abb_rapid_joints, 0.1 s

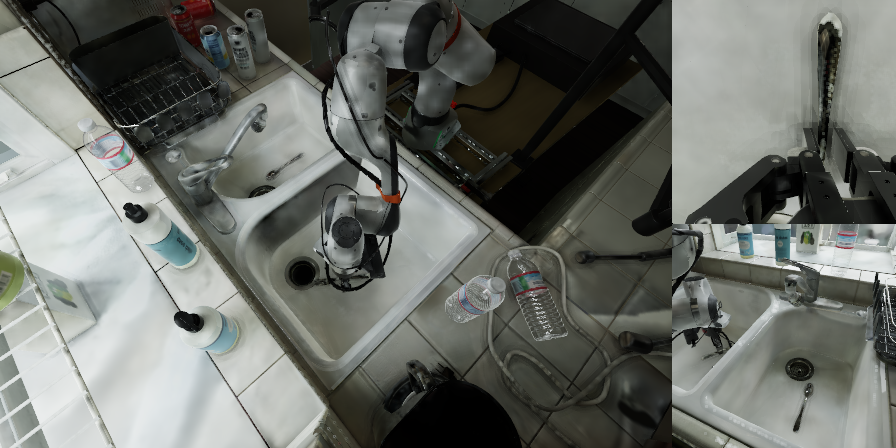R joints 1 45 18 -114 -34 156 76, 532 215 -239, -1 0 -100, 53 85 -1, 18. Camera 737 434 723, -28 -36 -89, -78 62 0
MoveAbsJ [1.1,45.5,17.9,-114.4,-33.9,156.1,76.1], vmax, fine, tool0;
g_MoveTo 17.6;

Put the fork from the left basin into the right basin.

MoveAbsJ [0.7,45.0,18.3,-114.7,-33.7,155.9,75.9], vmax, fine, tool0;
g_MoveTo 0.0;
